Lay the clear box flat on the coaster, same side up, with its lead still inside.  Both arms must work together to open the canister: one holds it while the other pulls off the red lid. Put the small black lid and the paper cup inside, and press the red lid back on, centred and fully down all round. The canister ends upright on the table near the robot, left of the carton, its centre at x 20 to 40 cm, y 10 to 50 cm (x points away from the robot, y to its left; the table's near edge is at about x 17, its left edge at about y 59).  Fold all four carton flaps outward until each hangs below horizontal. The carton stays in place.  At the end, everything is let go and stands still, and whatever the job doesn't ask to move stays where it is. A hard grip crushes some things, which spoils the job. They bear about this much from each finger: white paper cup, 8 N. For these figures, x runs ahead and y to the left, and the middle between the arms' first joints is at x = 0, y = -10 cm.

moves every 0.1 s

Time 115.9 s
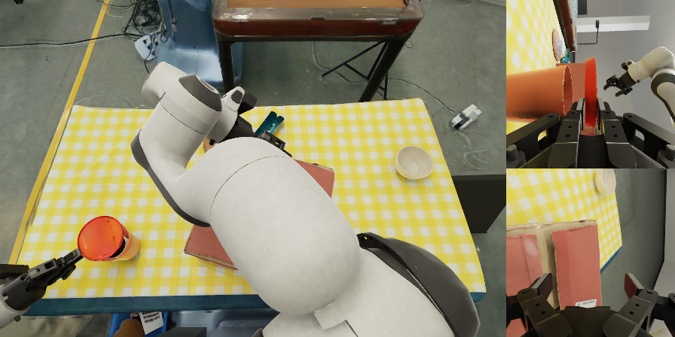C567 R514648323575563477558422475085e520568241 L385677272578498562500400496014e377568217

R501521502495495504500 L504510498496503500490
R500521502495495504500 L505511498496503500490
R500518502496495504500 L505511498496503500490
R499516502496495504500 L505510498496503500490
R498515502496496504500 L505509498496503499490
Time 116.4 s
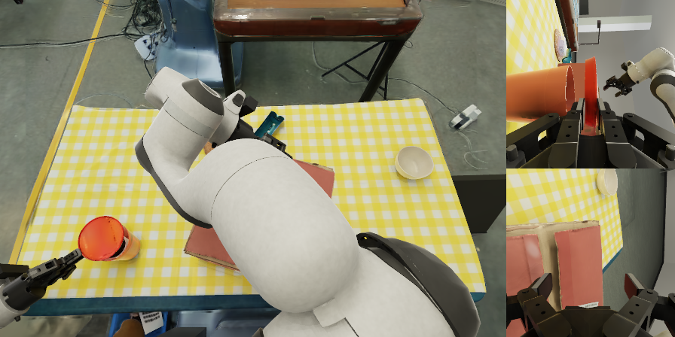C567 R515650323575562478558422476085e521568241 L385678272578499562501400497014e377569218

R498513502496496504500 L505509498497503499490
R498513502496496504500 L505509498497503499490
R498513502496496504500 L505509498497503499490
R498511501496497504500 L504508498497503499490
R498509500497498503500 L502506498498502499490
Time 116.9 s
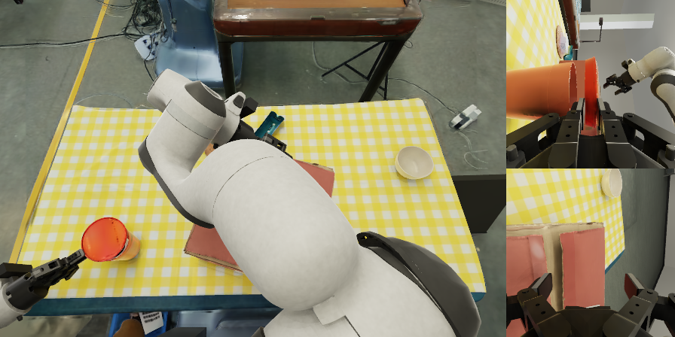C567 R515652323574563479560423479085e521568241 L386679272579499561500400499014e376569218

R497506499498499502500 L500504499
R496503499 L498502499
R496501498 L497500499
R497500499 L498499499
L499498499
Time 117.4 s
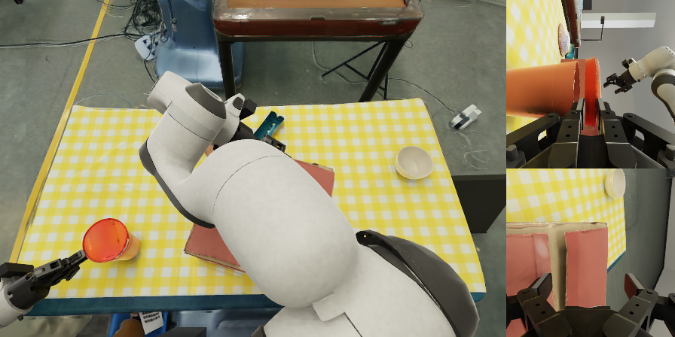C567 R514654323574564479561423482085e521568242 L386681271580500560500400500014e376570219

L500498499
L501498500
L501498500
L501498500
L501498500
L500498500
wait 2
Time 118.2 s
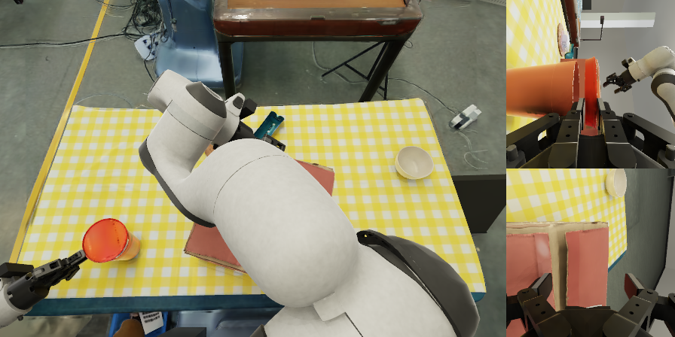C567 R514653323573564478562424481085e521568242 L386680271580500560500400500014e377569219

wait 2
L503494503495500507490
L506489506491500513490
L508486507488500517490
L511482508487500518490
L511487504491499514490
L509496501495498509490
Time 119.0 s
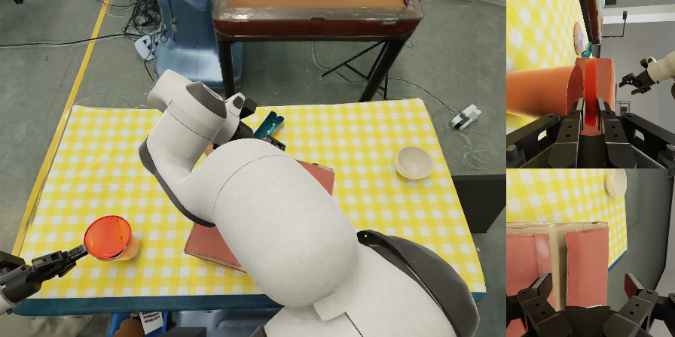C567 R514653323573565478562424481085e521568242 L387678274580517557514402511014e387561217

L505504496497497505490
L500509494498497502490
L496509494499497501490
L494508494
L494509494
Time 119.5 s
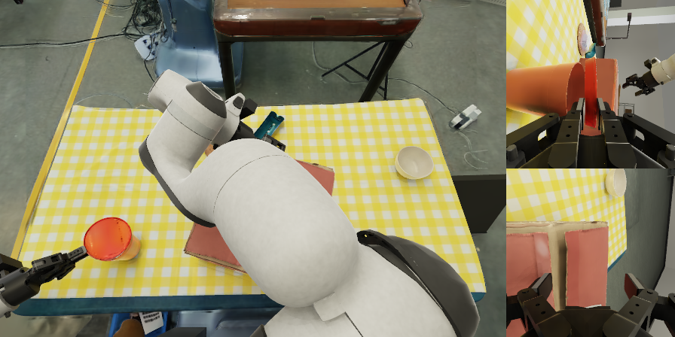C567 R514653323573564478562423481085e521568242 L387678273579521558517402513014e389559216

L494510494501499499490
L494510494502499498490
L493510494503500498490
L492510494504500497490
L492510494505500497490
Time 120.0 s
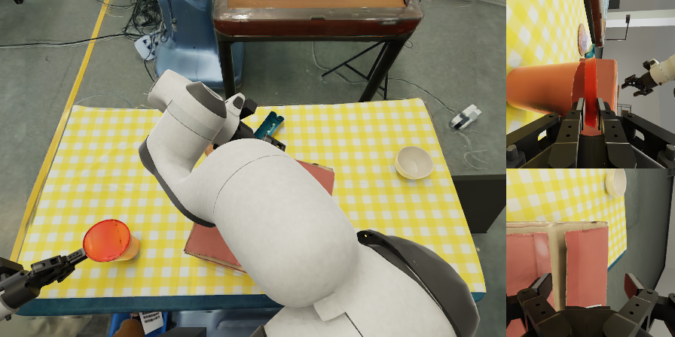C567 R514653323573564478562423481085e521568242 L386679272579519558514402513014e387560217

L491511494505500497490
L492511494506500496490
L492511495506500496490
L492511495506500496490
L492512495506500496490
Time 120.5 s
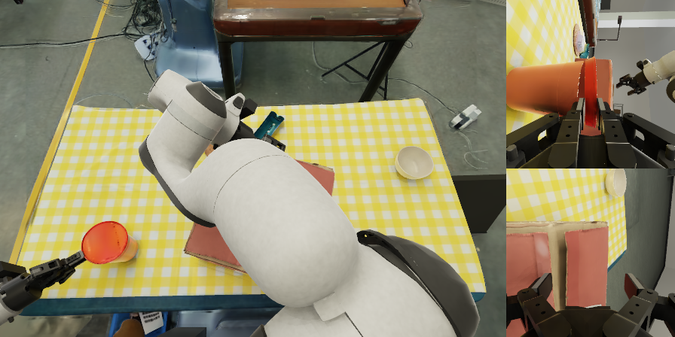C567 R514653323573564478562423481085e521568242 L385682270580512559508401509014e381565218

L493512495506500496490
L494514496506500496490
L495515497506500496490
L495517497507500496490
L496518498507500496490
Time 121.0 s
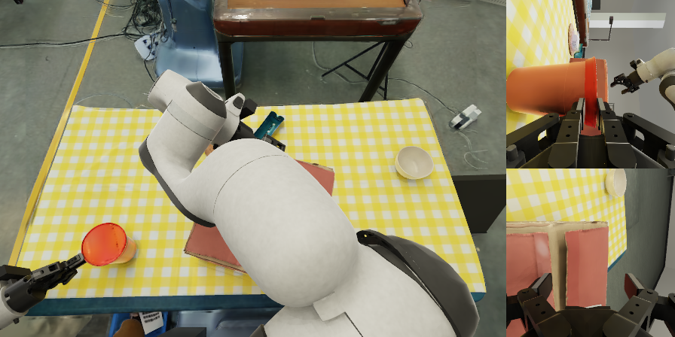C567 R514653323573564478562423481085e521568242 L383685269580504560502400505014e375571220

L496515498506500497490
L497512499505500498490
L497509500504500500490
L497508500503500501490
L498507499
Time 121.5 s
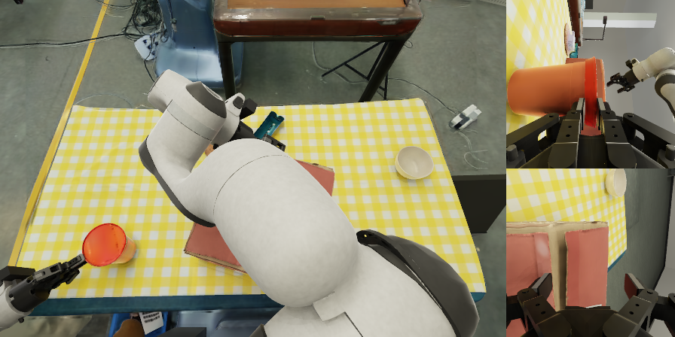C567 R514653323573564478562423481085e521568242 L383686269580500559498400502014e371575221

L498506499
L498503499
L498500499
L498497500
L499494501
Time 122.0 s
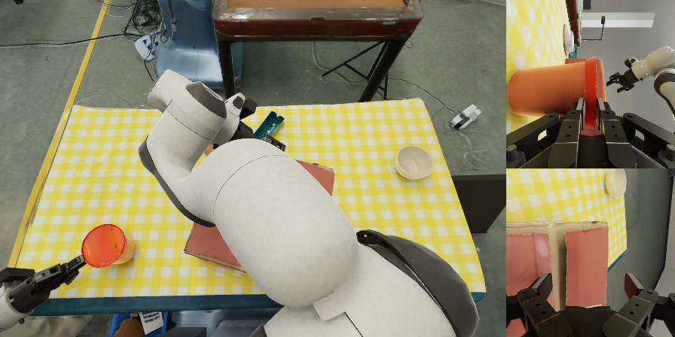C567 R514653323573564478562423481085e521568242 L383687269580499560498400500014e370576220

L500491501
L500488501
L500488501
L500488501
L501488501
L501488501
L501488501
L502490500
L504493500
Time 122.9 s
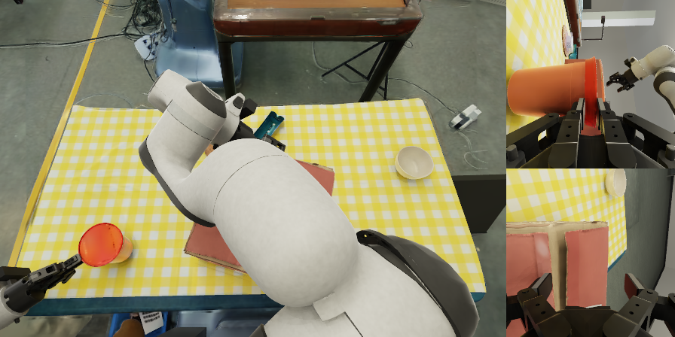C567 R514653323573564478561423481085e521568242 L382685269580500559501400499014e372574220

L504496499
L503499499
hold
hold
L499502501
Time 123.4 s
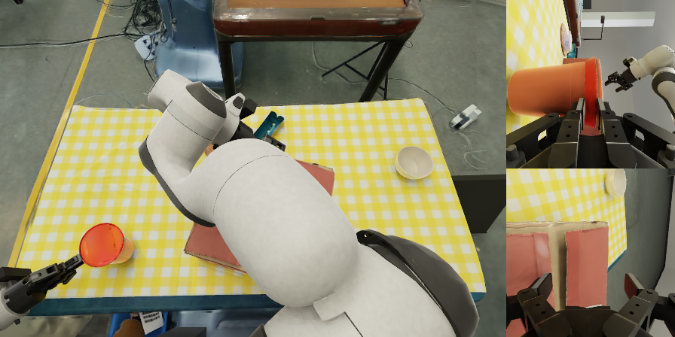C567 R514653323573564478561423481085e521568242 L383683269580499560500400500014e373573219

L498502501
L498502501
L498502501
L498502501
L498502501
L498502501
L498502501
L498505501
L499508501
L499510501
L499513501
L500511501
L500510501
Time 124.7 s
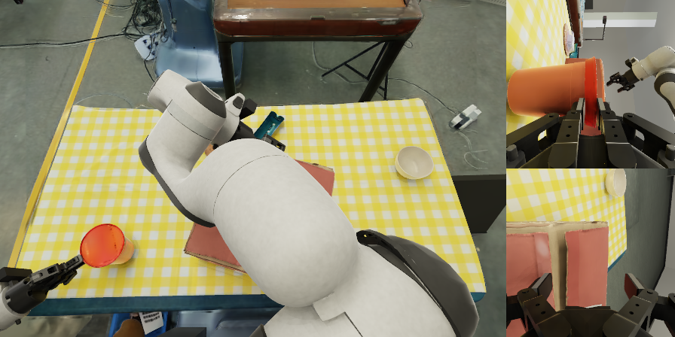C567 R514653323573564478561423481085e521568242 L383685269580500560500400501014e372574219

L500507501501500500520
L500506502501500500520
L500505502501500500520
L500505502501500500511
L500505502
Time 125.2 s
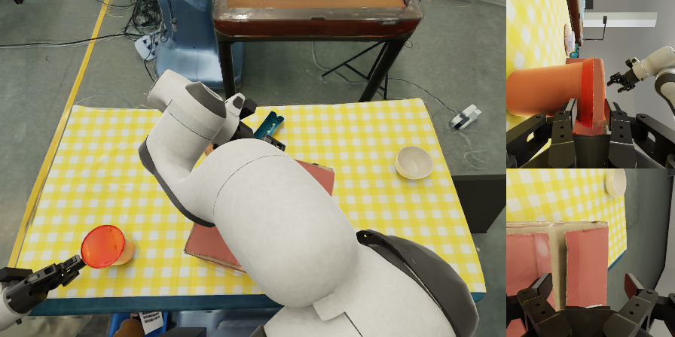C567 R514653323573564478561423481085e521568242 L383686269580500560500400501034e371574220

L500504502
L500503502
L501502502
hold
hold
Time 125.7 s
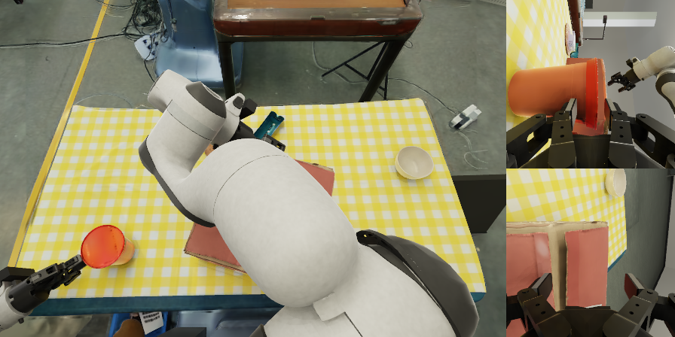C567 R514653323573564478561423481085e521568242 L383687269580500559499400501034e371576220

hold
L493498495
L488498491
L484499488
L486499488
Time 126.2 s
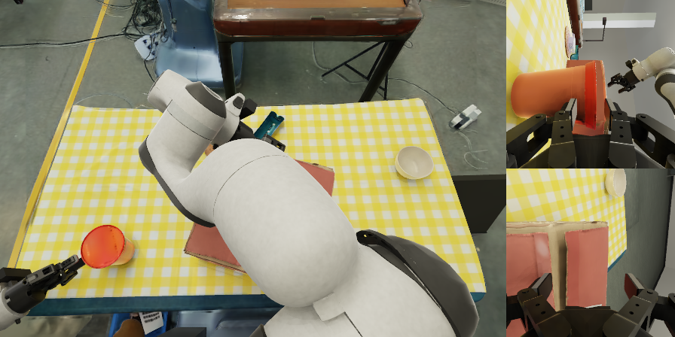C567 R514653323573564478561423481085e521568242 L380687269580500560500400500034e370576220

L488500486
L490500485
L491500485
L491500484
L492500484
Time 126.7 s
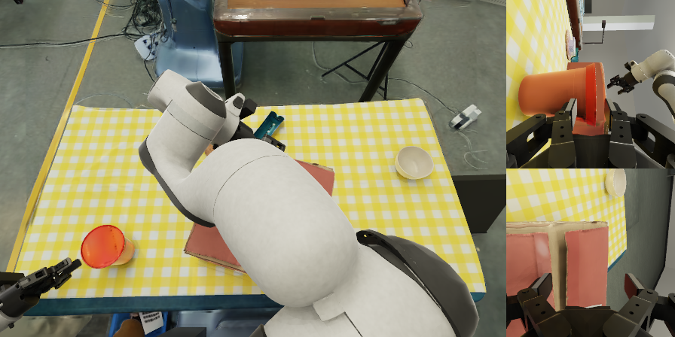C567 R514653323573564478561423481085e521568242 L376687267579500561500400499034e369577219

L492499484
L493499485
L495499487
L497499489
L499499490
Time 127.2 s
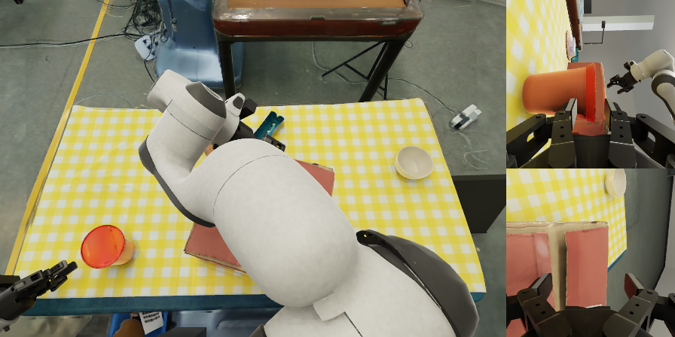C567 R514653323573564478561423481085e521568242 L374687265579500561500400499034e368578218

L500499490
L500499491
L499499494
L499500497
hold
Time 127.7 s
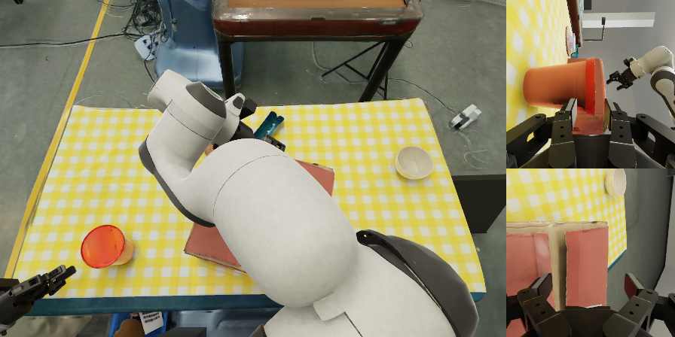C567 R514653323573564478561423481085e521568242 L374687263580500560500400499034e368578217

hold
hold
hold
hold
hold
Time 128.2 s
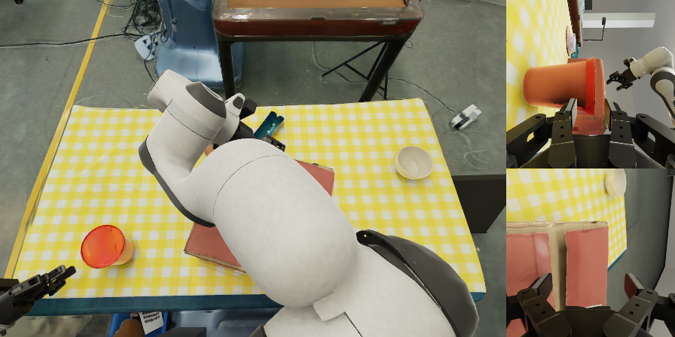C567 R514653323573564478561423481085e521568242 L374687262580500560499400500034e368578217

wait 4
R505507498
R510514497
R514519495
R517522495
R520518494
R522513493
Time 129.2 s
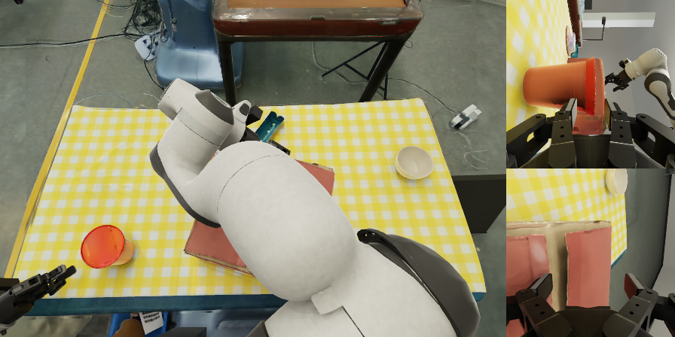C567 R518659322574563477560422482085e521568242 L374687263580500560499400500034e368578217

R524509492
R527507491
R526499490
R524491490
R523480491
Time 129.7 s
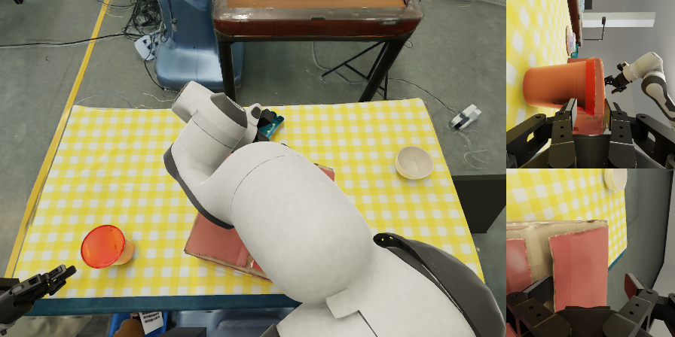C567 R524660320573563475560423481085e524565241 L374687263580500560499400500034e368578218

R521470493501497501500
R524460493501496501500
R528452491500496500500
R537451488500495502500
R544454486501495503500
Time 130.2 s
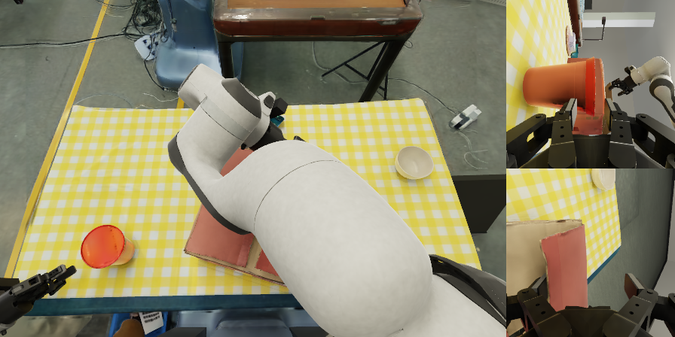C567 R530647318571565475562424478085e530559235 L374687263580500560499400500034e368578218

R550463484502495507500
R554472481504494511500
R545482484504494510500
R545490483505493513500
R545496481505493515500
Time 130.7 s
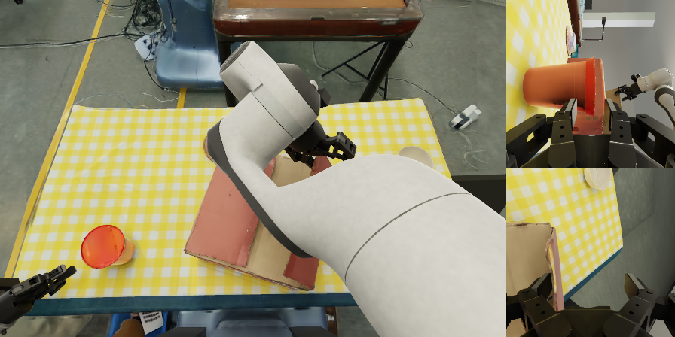C567 R546638315562575477570434475085e542551223 L374687263580500560499400500034e368578218

R540499483505494514500
R542504480506495516500
R541508478506495518500
R534510479506495517500
R534515478506495519500
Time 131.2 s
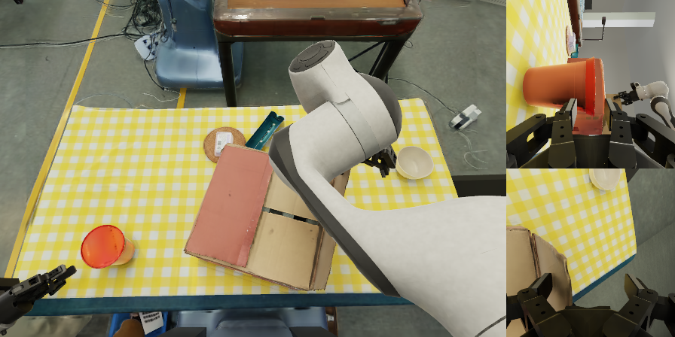C567 R561639312550585483580447472085e552547211 L374687263580500560499400500034e368578218

R533519478507495520500
R527518481506495518500
R526523481506495518500
R521524482507495518500
R518525484507495517500
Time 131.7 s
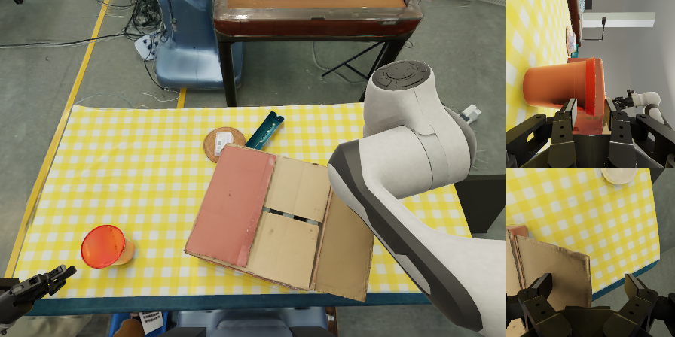C567 R574647307529595489590469469085e560546202 L374687263580500560499400500034e368578218

R511517486505495512500
R507515488505495510500
R503513491505495510500
R502513492505495510500
R503512492504496509500
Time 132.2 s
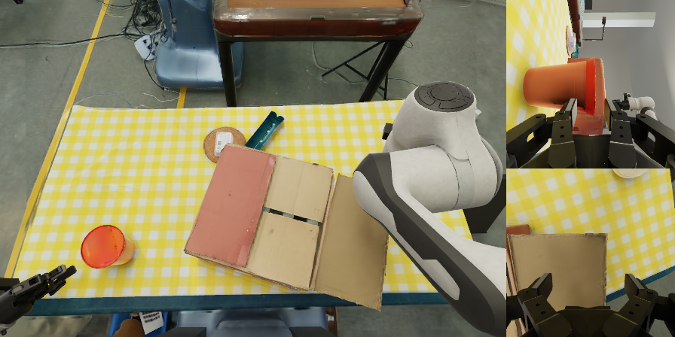C567 R579654305518598492593480468085e563546199 L374687263580500560499400500034e368578218

R503510492504496508500
R501508493504495507500
R500507494504495506500
R500507494504495506500
R501508493504496506500
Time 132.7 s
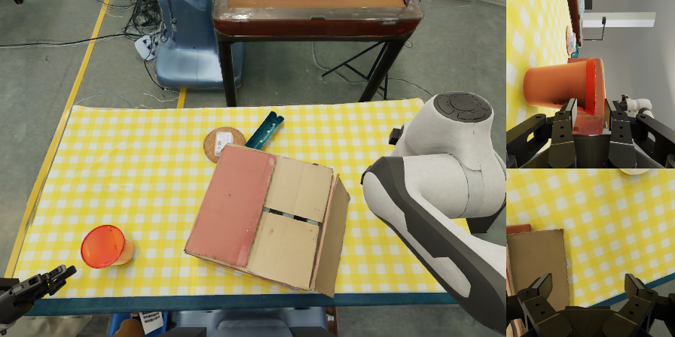C567 R581657305513599494594486468085e564546199 L374687263580500560499400500034e368578218

R500505494504496505500
R499503494504495504500
R496501495503495503500
R495500496503495503500
R495499496503495503500
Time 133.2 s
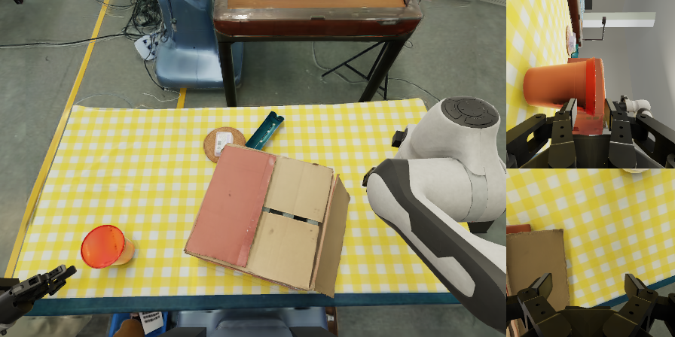C567 R582658304510599495594488468085e565546199 L374687263580500560499400500034e368578218

R495499496503495503500
R496499495503496502500
R497499495502498502500
R498498497
R498499499
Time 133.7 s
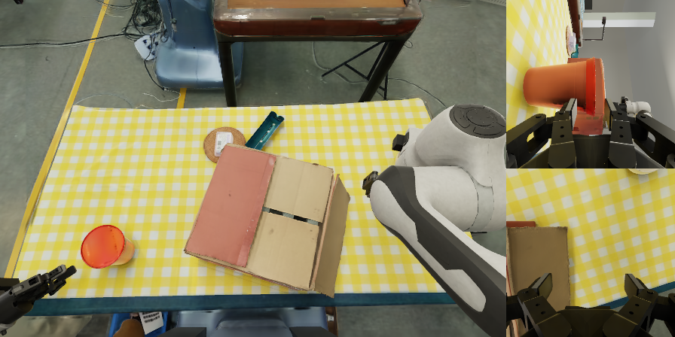C567 R581658303508600497595492471085e566546196 L374687263580500560499400500034e368578218

hold
R500501502
R501501502
R501501502
R502502501
R502502502
R502502502
R501502502
R501502502
R486500504501500505500
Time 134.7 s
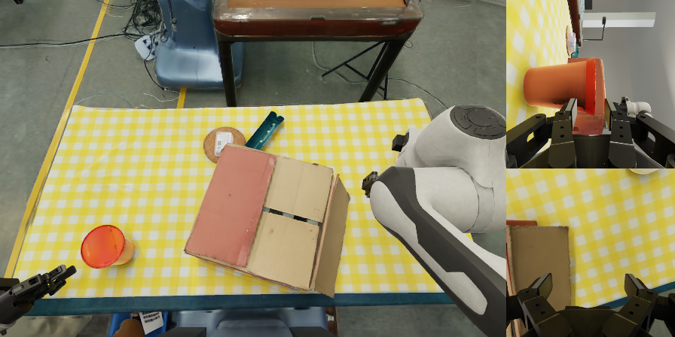C567 R580658303507600498595493471085e566546195 L374687263580500560499400500034e368578218

R470498506503500510500
R465496506504499512500
R458495505505499514500
R454494504506499516500
R457494501506499515500
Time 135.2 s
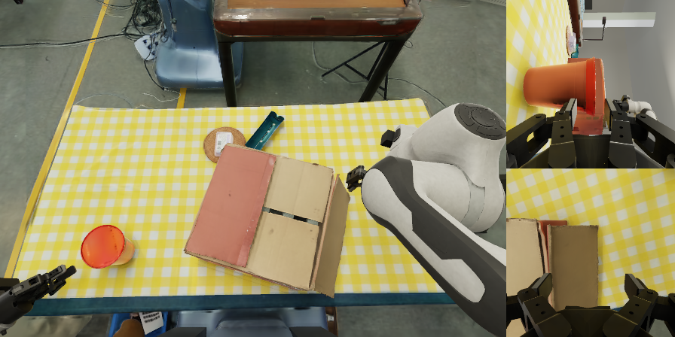C567 R567658306491600502595509470085e566546196 L374687263580500560499400500034e368578218

R455493499506498516500
R453491498507498518500
R457491497506498517500
R455490497507498518500
R452490497507499519500
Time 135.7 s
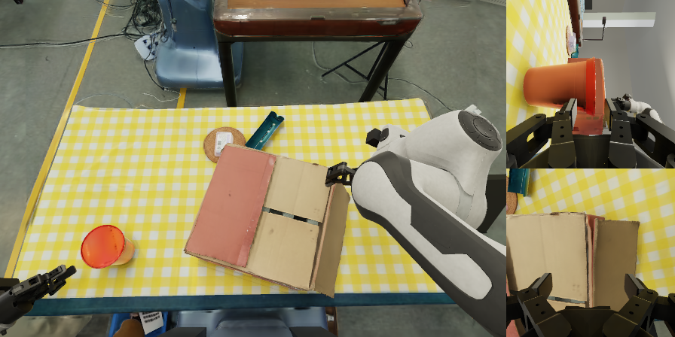C567 R552656308472596508591529471085e568547195 L374687263580500560499400500034e368578218

R456491497506499517500
R454491496506498517500
R451491497507498518500
R455491497506498517500
R453491496506498518500
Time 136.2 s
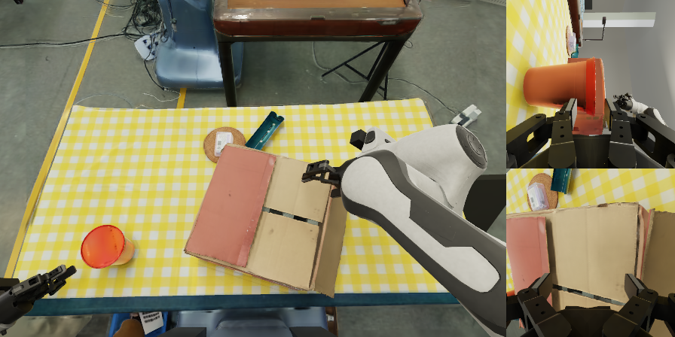C567 R536655310454588514583548473085e571547195 L374687263580500560499400500034e368578218

R452490497506498519500
R456490496506498518500
R454490496506498518500
R453490496506498519500
R457490496506498517500
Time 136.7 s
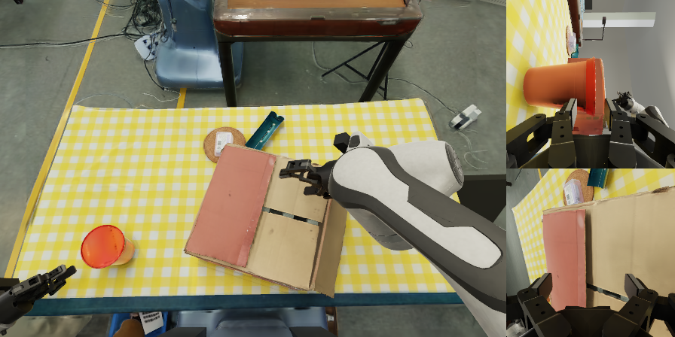C567 R520653312438576520572566477085e574548198 L374687263580500560499400500034e368578218

R461494495505498516500
R466496495504498514500
R472497494503498512500
R478501494502498508500
R483504495502498506500
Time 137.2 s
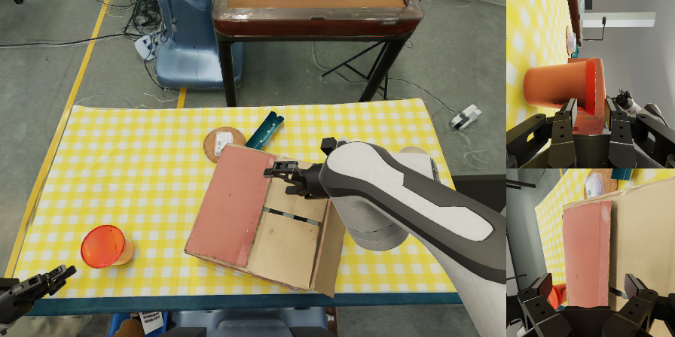C567 R510653312429567523564575480085e576549203 L374687263580500560499400500034e368578218

R486506495501498504500
R488507496501498503500
R489508496
R489509497
R490511498
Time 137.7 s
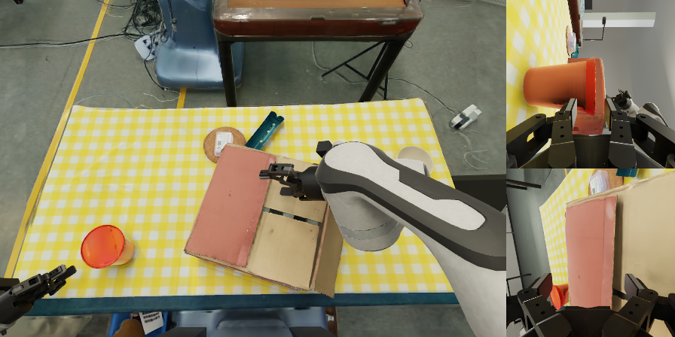C567 R508655312427564524561577481085e576549205 L374687263580500560499400500034e368578218

R491511498
R492508498
R494505499
R494502499
R495501500
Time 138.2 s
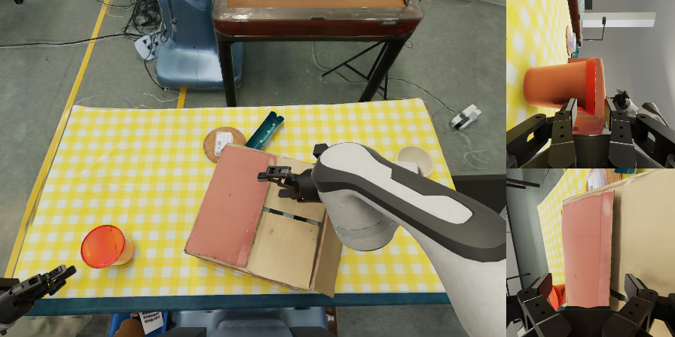C567 R507657311427565523562576481085e574549207 L374687263580500560499400500034e368578218

R495501500
R495500500
R496500500
R498499500
hold
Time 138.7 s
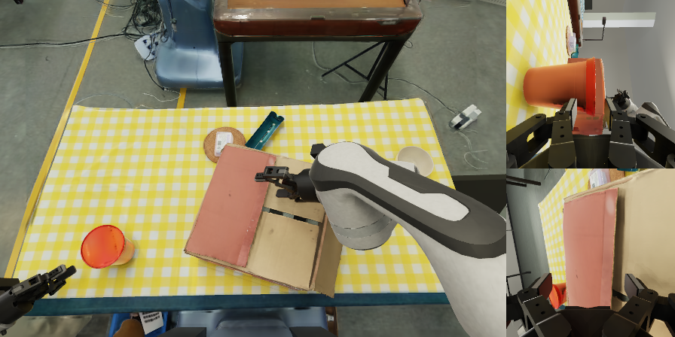C567 R505658311427564523562577481085e574549208 L374687263580500560499400500034e368578218

hold
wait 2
R494505502 L500485500
R487510504 L500470500
R487510504 L500468500
R486512504 L501459500501500503466
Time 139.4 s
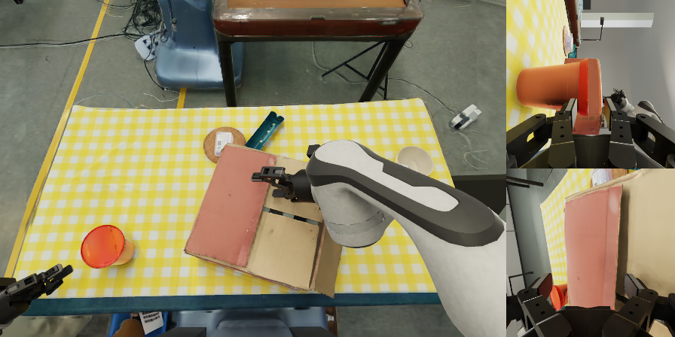C567 R503659312426563523560578482085e572549210 L373683263580499560499400500033e369576217

R486511505 L503454499502501505466
R485509506 L505458498505504510468
R486508506 L506464497508507516483
R487504505 L507472495511509520500
R488501505 L508478493513511523500
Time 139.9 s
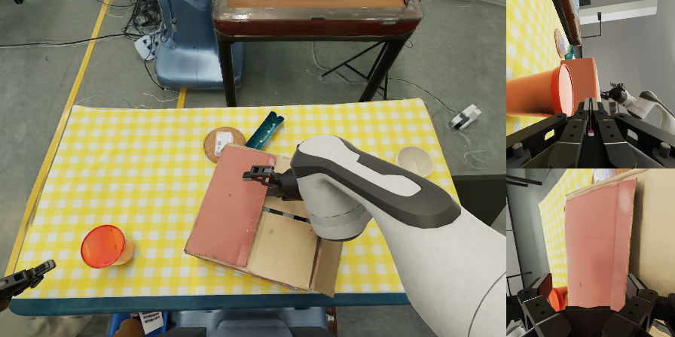C567 R497661314427564523561577482085e564548213 L372671265582505557512401492001e378567215

R490492504 L508483491514512524500
R492484503 L509485491514512525500
R489473502 L508485491514512525499
R486465501 L508484491514512526499
R482456502 L508484491514512526499
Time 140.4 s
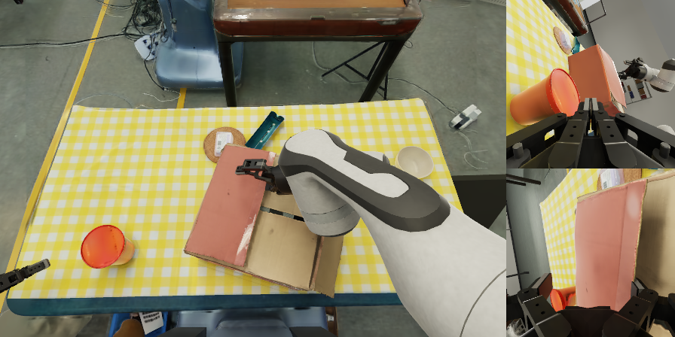C567 R493656316428565523563576483085e562548213 L372667265585519549536411473001e386560213

R479450502 L508484491513512525499
R484459500 L508488491510510519499
R482462501499501501500 L508489491509510518499
R479465503498501499500 L508491490509510519499
R479469503498501498500 L507493490509509518499
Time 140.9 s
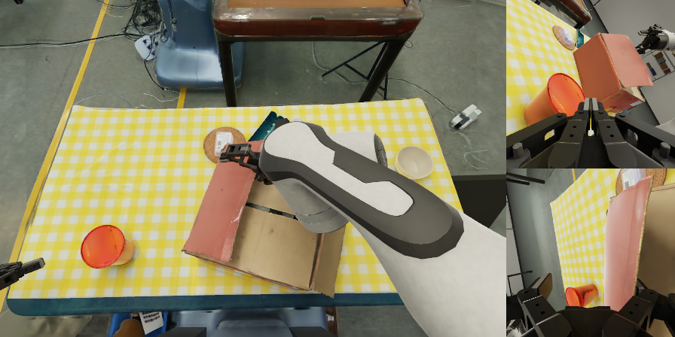C567 R484644318427565522562576482085e564547210 L372662265584532544551424459001e395554209

R473471506497501494500 L507491491509509519499
R469476508496501490500 L507489490510510520499
R473482509496502489500 L507490490509509518499
R469491513495502485500 L507490490509510519499
R467498515494502482500 L506490490509510519499
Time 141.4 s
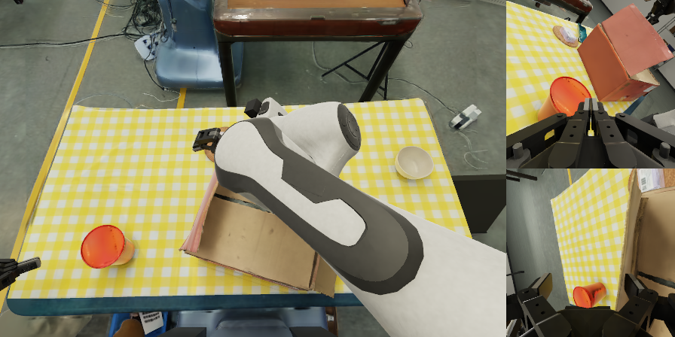C567 R472634320432571519568570481085e558547210 L373659265580542542560440447001e402551206

R468502516494502481500 L506492490508510519499
R465507518494502480500 L506491490509510519499
R464511520493502479500 L506491490509510520499
R469512519494503480500 L506491490508509519499
R469516521494503479500 L505491490509509520499
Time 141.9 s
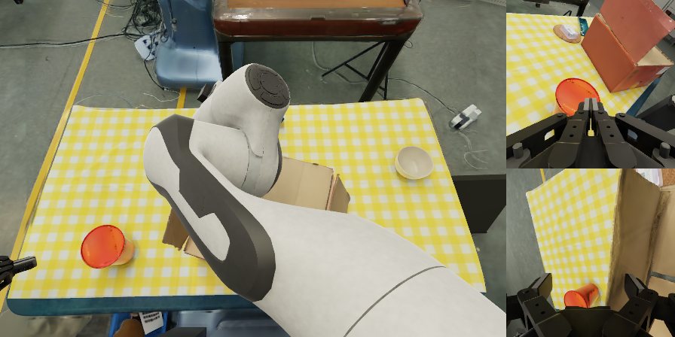C567 R457636323449585513582553477085e539549214 L372656265575552541565458436001e411548202

R468520521495503479500 L505490490509510520499
R472520520495503480500 L505492489508510519499
R473524520495504480500 L505492489508510520499
R476527520496504480500 L505492490508509520499
R479526520496504480500 L505492490508509519499
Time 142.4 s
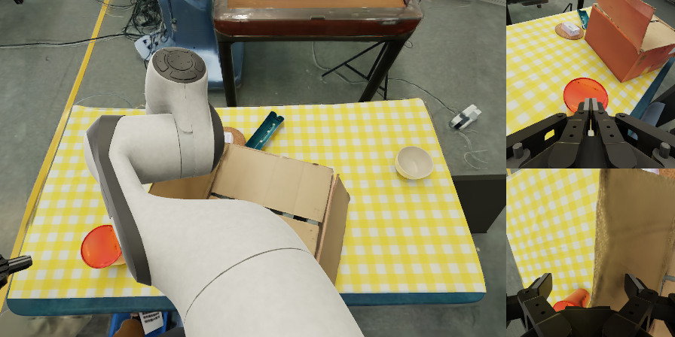C567 R444644327468594507591533475085e519557220 L372652265567561542566478428001e419546197

R488518518498504485500 L505495490505507515499
R493516517498504487500 L504496489504507513499
R498513515498504488500 L503498489504507512499
R500511512498504489500 L503498490503507512499
R500509511499504490500 L503499491503506512499
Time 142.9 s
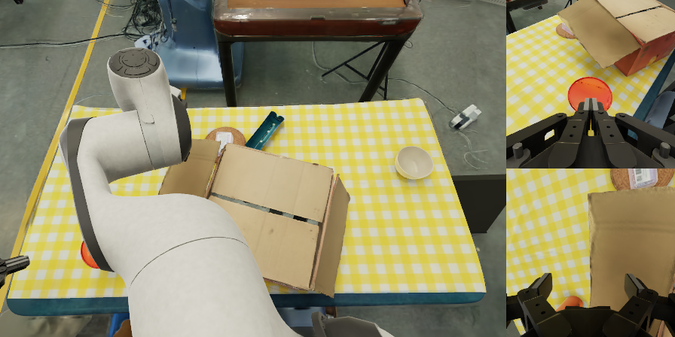C567 R438652329480598504595520475085e508566224 L373650265562565543564489424001e425546193

R500507511499504491500 L503499491502506511499
R501506510499504491500 L503499490502505510499
R502505510500504492500 L503499490501505509499
R503505510500504492500 L503499490501505509499
R503505510500504492500 L502499490501505509499
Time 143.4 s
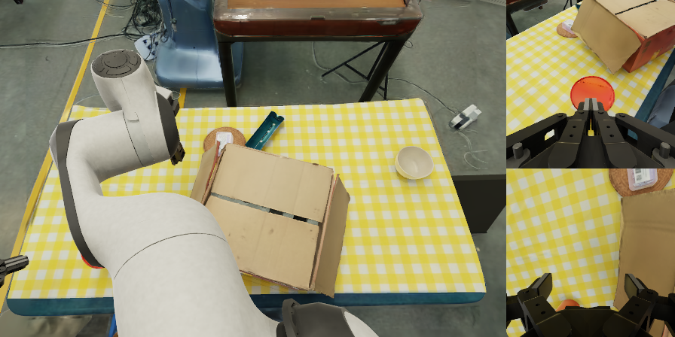C567 R435656330486599502596514475085e504570227 L373650265560567544563495422001e428545192

R504503509500505493500 L502499491501505509499
R505500509500505495500 L502500491500504508499
R507498509501505496500 L503501491500504507499
R508496508501504496500 L503501490499504507499
R509495507501504496500 L503502490499504506499
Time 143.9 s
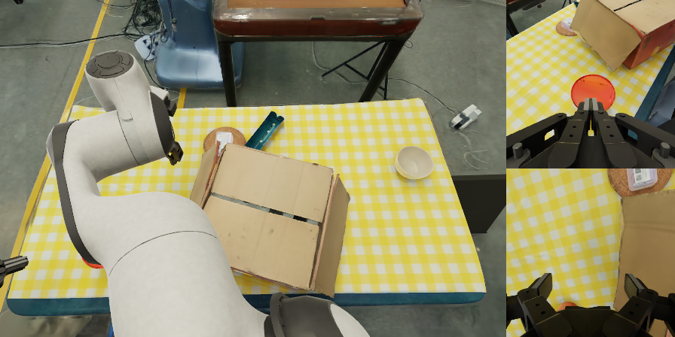C567 R434657330489599501596511475085e502573228 L373649264559568544562497421001e429546191

R509495506501504497500 L502500492500503505499
R507496505501504498500 L502499495500501503499
R505497503500503499500 L500500496
R503498500 L499500498
R501498498 L498501498
